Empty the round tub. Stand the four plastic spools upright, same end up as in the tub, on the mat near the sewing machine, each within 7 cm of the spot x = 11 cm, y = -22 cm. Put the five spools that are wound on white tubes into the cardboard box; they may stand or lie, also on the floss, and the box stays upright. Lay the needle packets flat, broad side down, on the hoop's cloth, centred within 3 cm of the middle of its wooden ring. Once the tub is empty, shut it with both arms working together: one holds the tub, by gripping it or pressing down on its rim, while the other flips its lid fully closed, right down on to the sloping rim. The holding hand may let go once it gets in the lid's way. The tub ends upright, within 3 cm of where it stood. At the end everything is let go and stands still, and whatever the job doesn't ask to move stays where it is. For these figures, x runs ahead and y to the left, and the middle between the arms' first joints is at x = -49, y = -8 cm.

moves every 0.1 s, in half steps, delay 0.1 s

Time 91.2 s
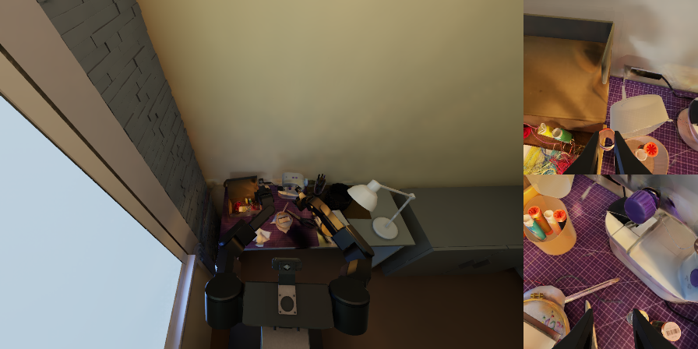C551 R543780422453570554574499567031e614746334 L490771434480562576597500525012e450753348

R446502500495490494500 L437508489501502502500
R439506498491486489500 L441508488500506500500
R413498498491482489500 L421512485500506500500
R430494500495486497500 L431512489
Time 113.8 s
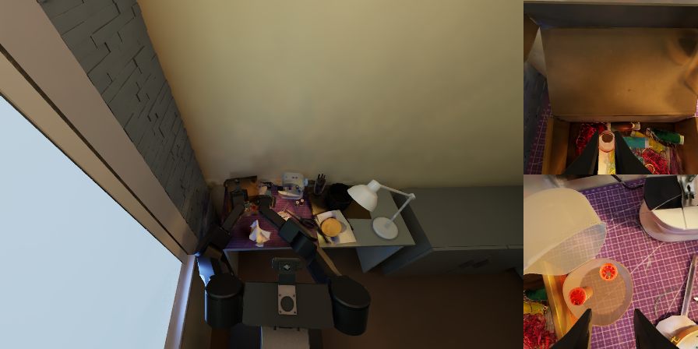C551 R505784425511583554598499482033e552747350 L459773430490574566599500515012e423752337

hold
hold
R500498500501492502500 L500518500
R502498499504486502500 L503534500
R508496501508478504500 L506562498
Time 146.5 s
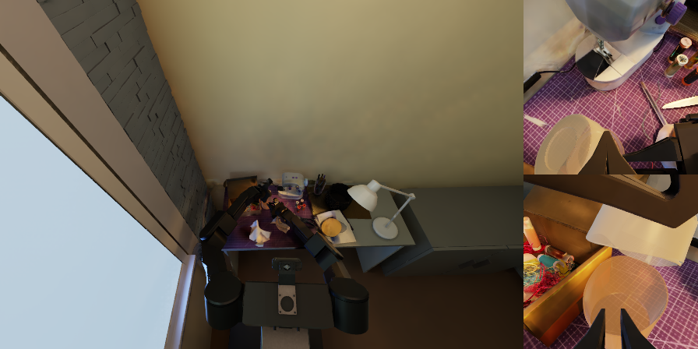C551 R504793424437533570574499567023e587764333 L508775432556569546564500423000e430738351

R543474457503500503516 L487520487
R556460454 L489526480
R546456462504500505500 L489528480
R537438467506500508500 L489528480
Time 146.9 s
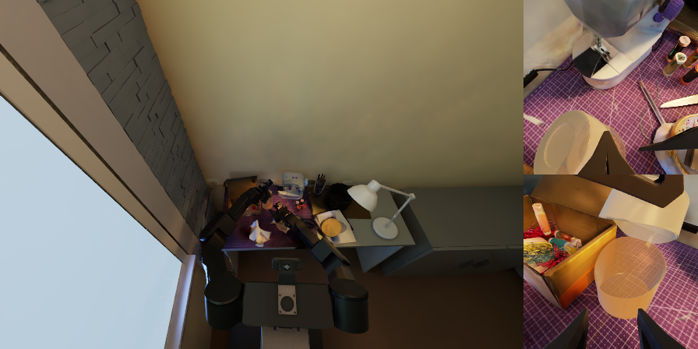C551 R510792416437535569574499568038e593766327 L509776430556569546564499423000e430739350

R536426465506500508500 L489528483
R536434468507500505500 L489528483
R532446476507502505500 L487528485
R524450478505500506500 L486528489
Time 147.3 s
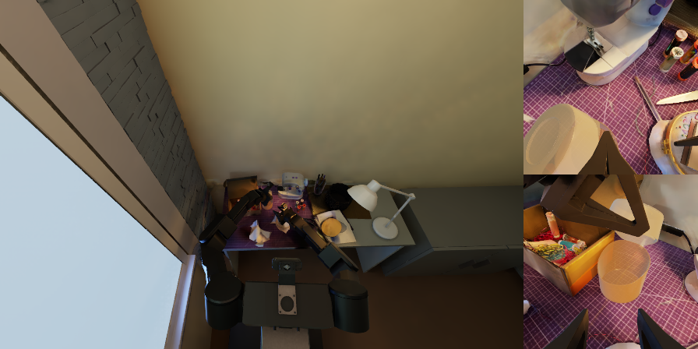C551 R516785410437534570574499567038e601767322 L509778428556569546564499423000e430742349

R515462483504500505500 L486530489
R516472495 L486534489
R510480500 L487534487
R510482500 L487534487
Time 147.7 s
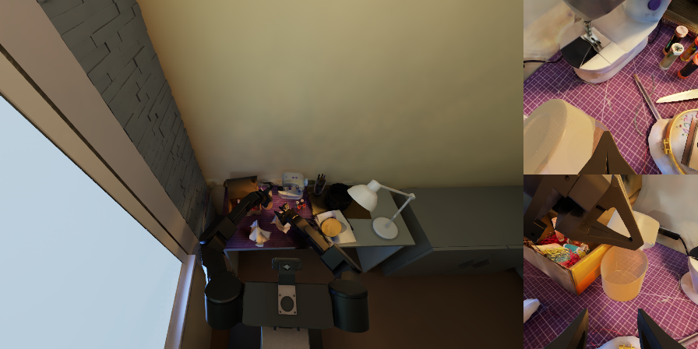C551 R517781408436533570574499568038e603767320 L510781427556568547564499423000e430743348

R511482501 L487528490
R511482501 L487522493
R508486501 L486506496
R504494499 L486494496
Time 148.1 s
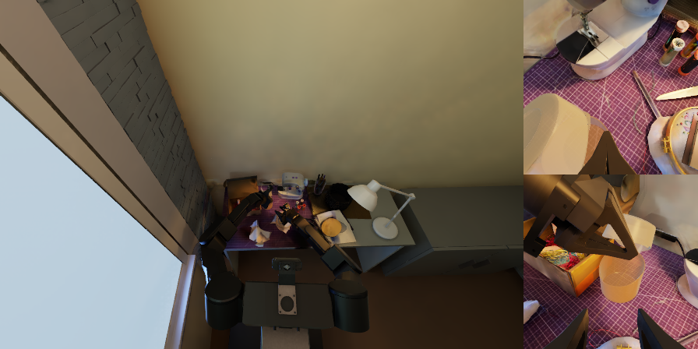C551 R519780408437532570574499567038e604767320 L510783427556568547564499424000e429744347

L481478490500498503540
L474468487501498502540
L472460479503492497528
L471458474505486496508
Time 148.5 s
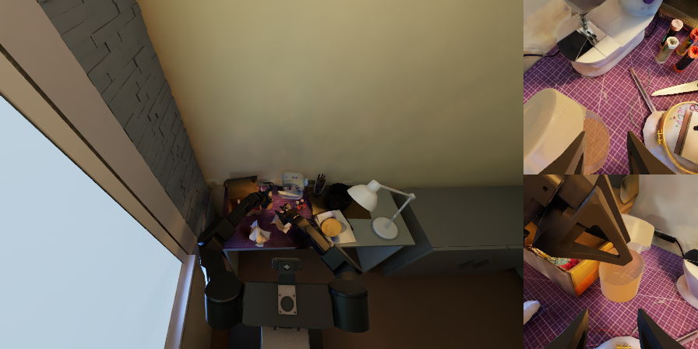C551 R519780408436532570574499567038e604767319 L507777425553569549567500426039e427744346

L486476473503494497500
L491492466503488497500
L487492472505478496500
L494494464505486496500
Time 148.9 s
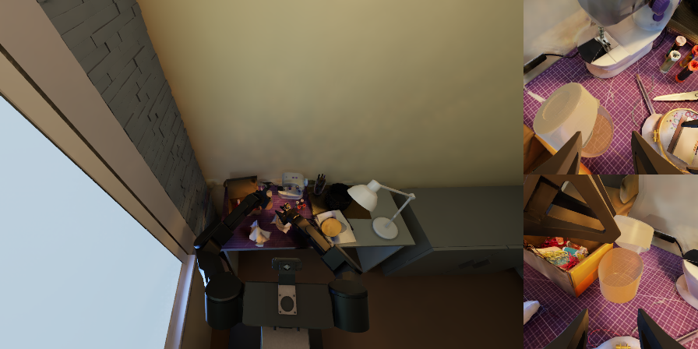C551 R519780408436532570574499567038e604767319 L505771421549566557575500434039e423746342

L492496471505488496500e496534470
L486492480505486496500e497530474
L492498478502488496500
L501498479503490497500
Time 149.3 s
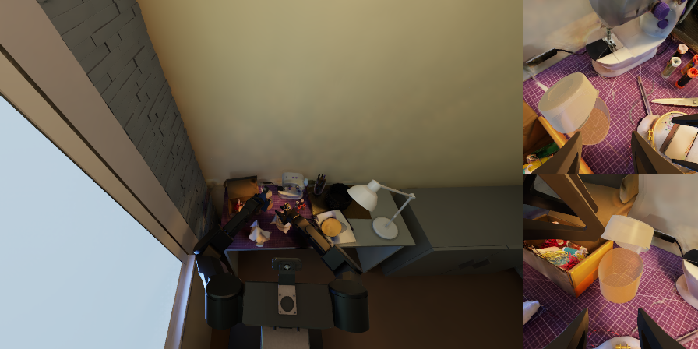C551 R519780408436532570574499567038e604767319 L504770418546564562581500441039e423750339

L500498482502494499500
L500500482500494497500
L495498484503490497500
L499504483502494499500
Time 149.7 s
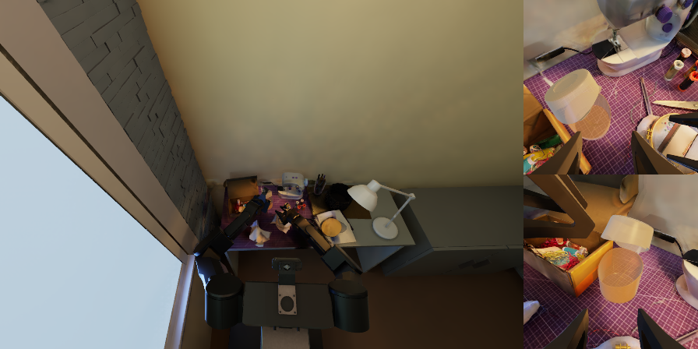C551 R519780408437532570574499567038e604767319 L502768416541562567585501448039e423752337

L501506486
L499506493
L499506496
L499506496
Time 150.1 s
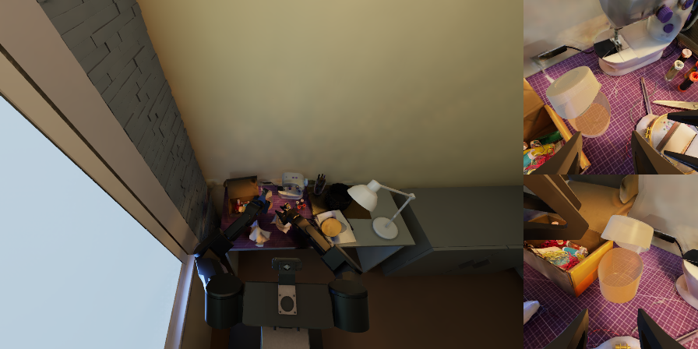C551 R519780408437532570574499567038e604767319 L502768415541562567585501448039e423753336

L499504496
hold
hold
hold
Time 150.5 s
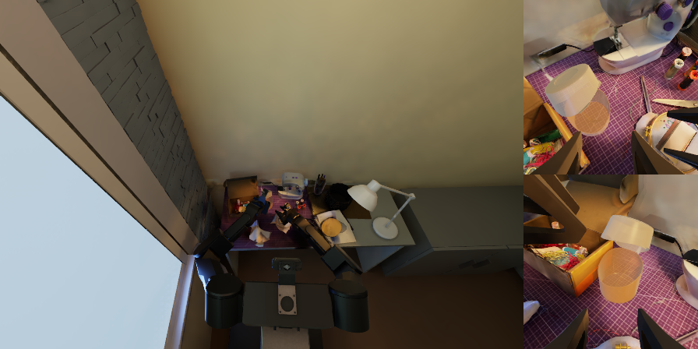C551 R519780408437532570574499567038e604767319 L502769414541562567585501448039e423753336

hold
L504498515495502504495
L508494529491506508495
L516486554485510510495
L517470581483510514495
L512476568489504512495
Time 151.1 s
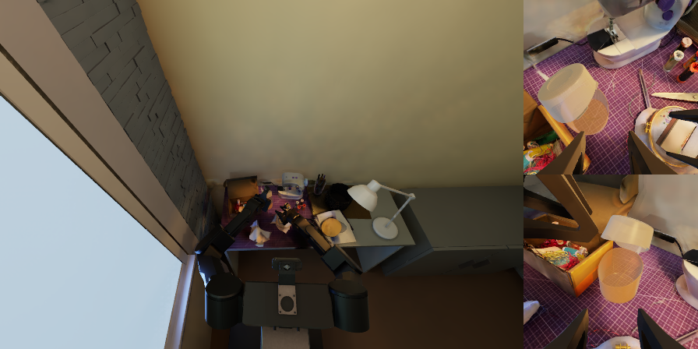C551 R519780408437532570574499567038e604767319 L504769419541570558582500442033e425750341

R492504512500500500495 L506488565486504511495
R482510522500500500495 L505498566479512515495
R481512524500500500495 L499502565483506514495
R465512533500498500495 L492486576487502513495
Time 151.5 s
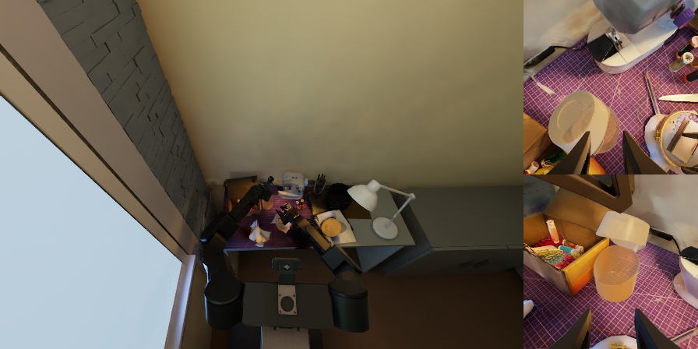C551 R519782410438532571575500566033e603766321 L506767432537580546577501436024e434737353

R453512541500498500495 L487506573480508516495
R460514533500498500495 L485508561483502514495
R458518531499498498495 L484518544491496508495
R459526538497498497495 L484538528492500506495
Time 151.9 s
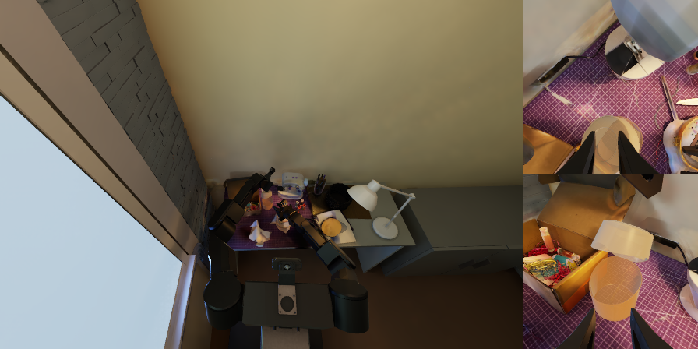C551 R514784416437532571575500566025e597766326 L505767441534587537573501431016e442727360

R461516532500498497495 L491534520494498505495
R463516525502498499495 L499524514497498503495
R468524521500498500495 L500514510500500500495
R471526521497498497495 L501514507501498502495
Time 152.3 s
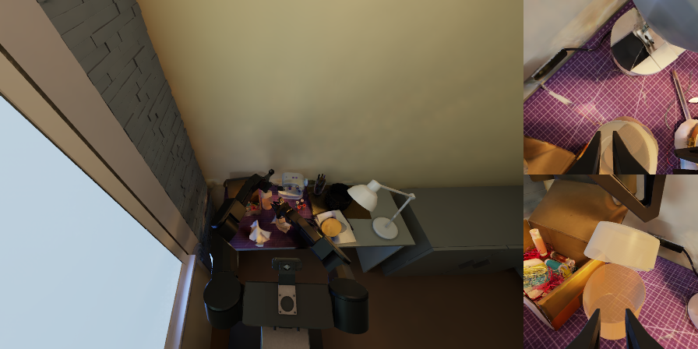C551 R510786422437531571575500566018e592764330 L504775443533588533573499431007e445727361

R472518513500498497495 L499506506501498502495
R476518509 L503500503
R478520505 L504496505
R480516504 L503496503
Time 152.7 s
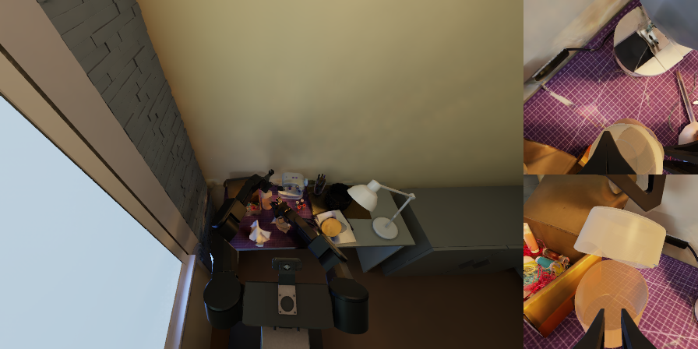C551 R509790424437531572575500566013e589764332 L504776443533588534573499432000e446727361

R480512504 L503496503501502502508
R480510501 L504498502
R479514499
R480518498 L503496503
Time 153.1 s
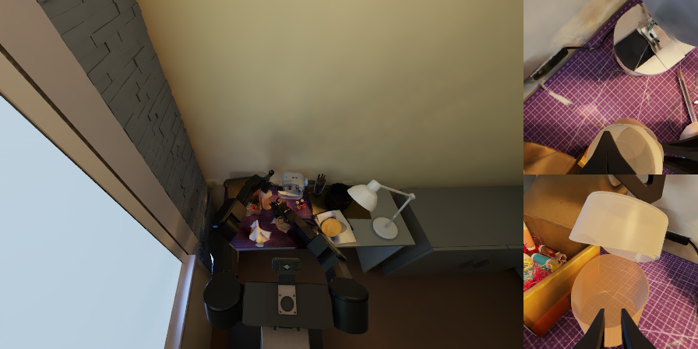C551 R508792425437530572575500566013e588764333 L504777443532589533573499432000e446727361

R482516497 L500494503
R483516495 L500494503
R485514494 L500494503
R485514494 L500494503
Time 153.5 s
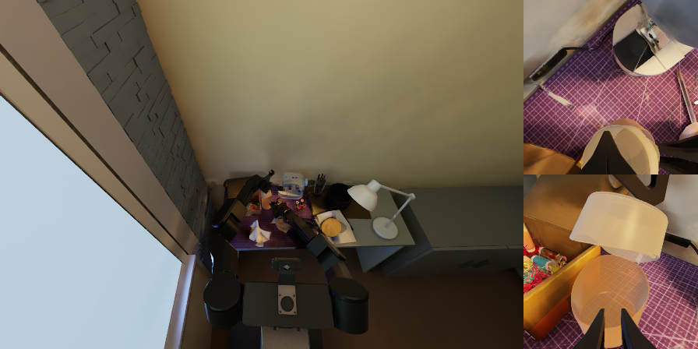C551 R508792425437529572575500566013e587764333 L504777443532589534573500431000e446727362

R483514495
R485512497
R488512494
R493510495
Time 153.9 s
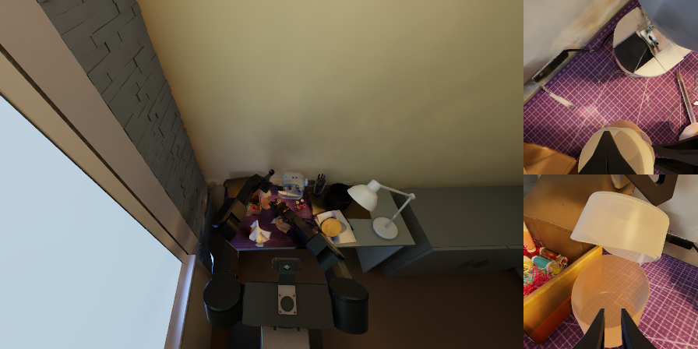C551 R507792426437530572575499566013e587763334 L504777443532588534573500431000e446726362

R496508495
R497508497
R497508497
R497508497
R497508497
R499508496 L489502496500496500500
R500508497 L478504492500492500500
R500508497 L482508481
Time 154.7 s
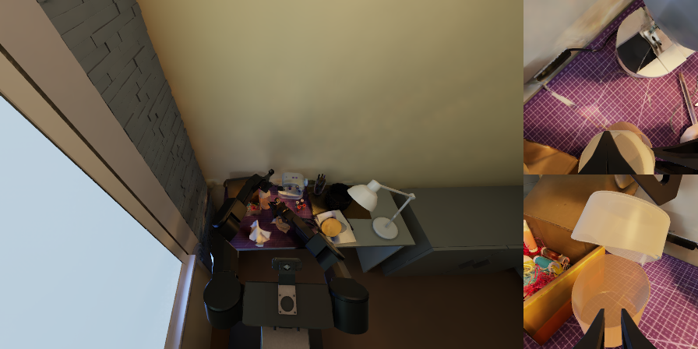C551 R506792426437530571575499567013e586763334 L504775444531588535574500433000e446727361

R500508497 L484510471
R500508497 L478524466
R500508497 L482524465
R500508497 L490516469
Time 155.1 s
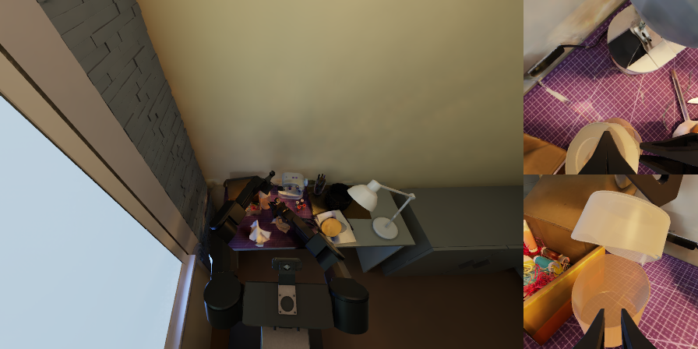C551 R506792426437530571575499567013e586763334 L505776440531588536574501433000e443729360

R500506497 L494512471
R500496497 L487514477
R500486497 L483514483
R511484486501500502527 L480512488
